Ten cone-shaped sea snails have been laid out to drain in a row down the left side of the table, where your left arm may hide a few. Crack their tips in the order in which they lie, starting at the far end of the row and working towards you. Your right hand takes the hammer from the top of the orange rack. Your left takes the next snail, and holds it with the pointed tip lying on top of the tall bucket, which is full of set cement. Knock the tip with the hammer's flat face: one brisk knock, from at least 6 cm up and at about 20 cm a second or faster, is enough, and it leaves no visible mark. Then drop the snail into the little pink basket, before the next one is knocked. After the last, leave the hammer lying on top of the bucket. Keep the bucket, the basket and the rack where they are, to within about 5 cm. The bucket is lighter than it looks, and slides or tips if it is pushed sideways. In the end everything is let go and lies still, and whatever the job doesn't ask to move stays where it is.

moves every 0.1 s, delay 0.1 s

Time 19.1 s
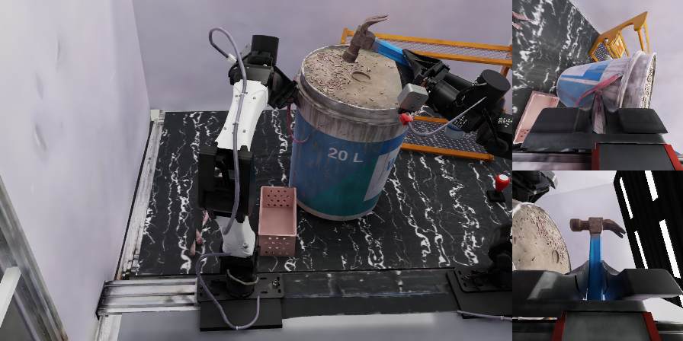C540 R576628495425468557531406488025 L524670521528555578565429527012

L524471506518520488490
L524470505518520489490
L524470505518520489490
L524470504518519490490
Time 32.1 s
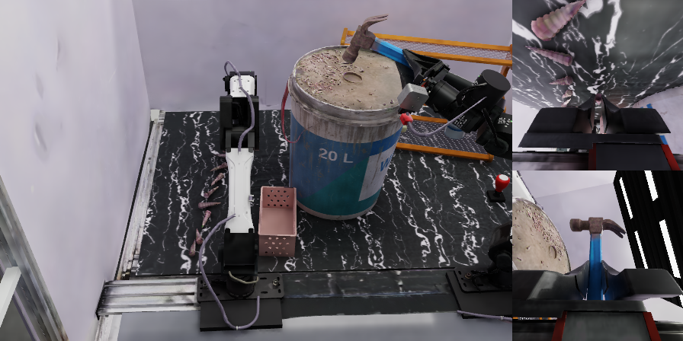C540 R576628495425468557531406488025 L494740543500600494599501511014

R502500503500501496490 L492371482527481496490
R503500503500501496490 L490380477527479495490
R504498503500501496490 L491390473527478493490
R504498503501501496490 L493396472527478492490
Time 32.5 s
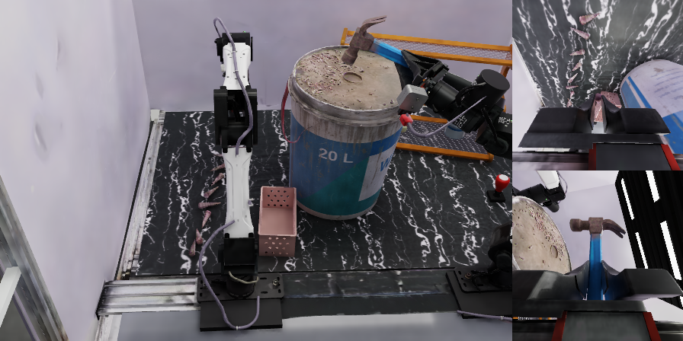C540 R576629495424469557530405488025 L492705539500598520597495524014

R504498502501501497490 L498397470529478490490
R503498501 L500396470532478489490
R503498501 L505394469535479487490
R503498501 L509392468538480486490
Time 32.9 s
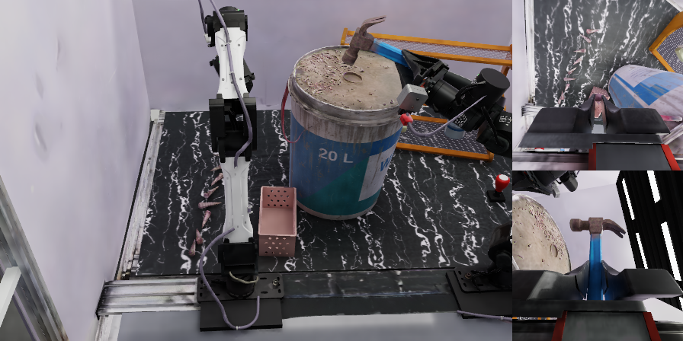C540 R576629495424470557528405488025 L492678531500590544591481538014

R503497501 L516396469539482483490
R502498500 L522399471540484481490
L534409477539489478490
L544418481538493476490
